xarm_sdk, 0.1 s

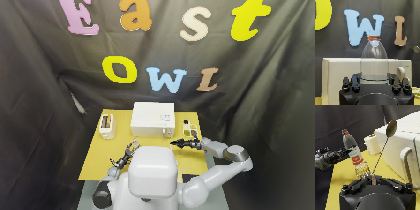R 414 -161 222, 13 94 -32, 92 -23 -33, 9. L 399 150 223, 84 -52 14, -53 -85 1, 63. Camera -72 -51 1382, 62 2 -78, 3 -100 0
right.set_servo_cartesian([414.4, -161.1, 222.1, -134.4, -62.8, 33.4])
right.set_gripper_position(84)
left.set_servo_cartesian([398.5, 149.7, 223.1, 5.3, -81.8, 142.8])
left.set_gripper_position(594)

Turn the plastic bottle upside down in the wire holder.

right.set_servo_cartesian([414.5, -157.2, 225.0, -133.2, -63.7, 33.3])
right.set_gripper_position(0)
left.set_servo_cartesian([398.7, 148.9, 231.2, 5.1, -81.9, 142.9])
left.set_gripper_position(518)
